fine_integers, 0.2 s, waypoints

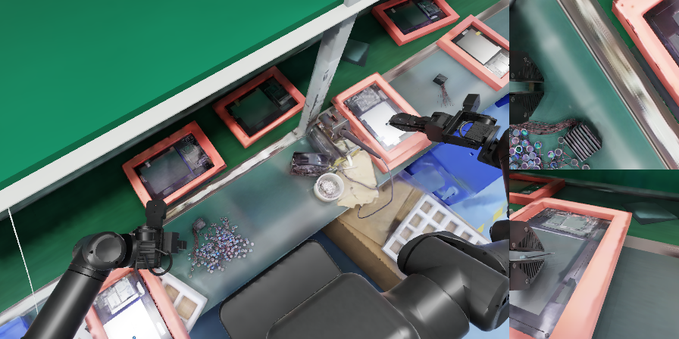R 322 -655 62, 74 18 -65, -61 -25 -76, 9. L 382 200 19, 0 0 -100, -54 -84 0, 12. Camera 207 20 924, 26 -18 -95, -56 -83 0
32169,-65451,6190,-19506,13852,-7248,905,38155,20025,1861,30121,-8840,-10,1166

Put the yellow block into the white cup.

31235,-65645,6866,-19581,13813,-7137,1970,38014,18565,4826,29828,-9127,247,474
